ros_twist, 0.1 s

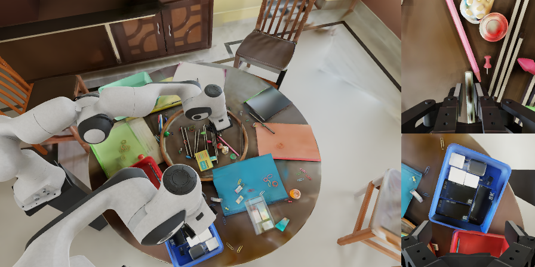R 332 -305 317, 0 0 -100, -100 -2 0, 85. L 759 -39 47, 13 -6 -99, -91 38 -14, 15. Camera 242 -466 1122, 35 38 -86, 74 -67 0

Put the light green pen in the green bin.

right_twist: {linear: {x: 0.000, y: 0.000, z: 0.000}, angular: {x: 0.00, y: 0.00, z: 0.00}}
right_gripper: {position: 0.085}
left_twist: {linear: {x: 0.000, y: 0.000, z: 0.000}, angular: {x: 0.00, y: 0.00, z: 0.00}}
left_gripper: {position: 0.013}
